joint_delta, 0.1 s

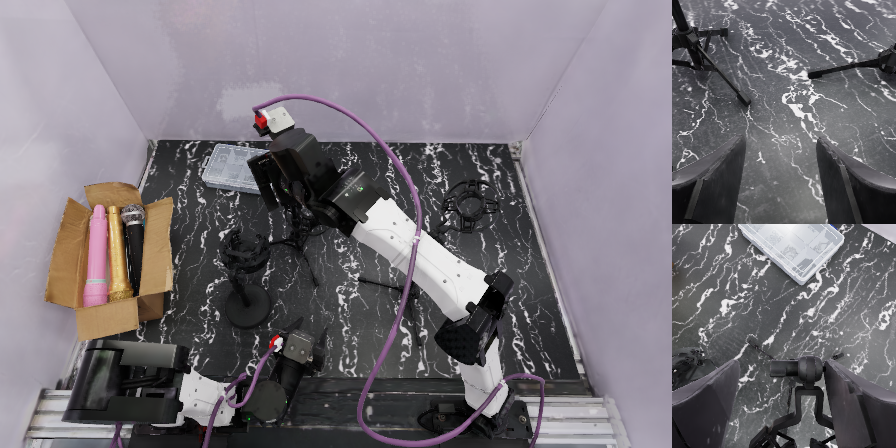R joints 51 117 129 -42 14 9, 380 109 309, 72 49 -49, 56 -83 0, 63. L joints -90 88 9 75 -68 -2, 158 49 106, 93 -37 -3, -37 -93 -2, 53. Camera -82 4 899, 53 0 -85, 1 -100 1

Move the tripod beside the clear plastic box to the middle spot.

R489499478520493501501 L500500500500500500499
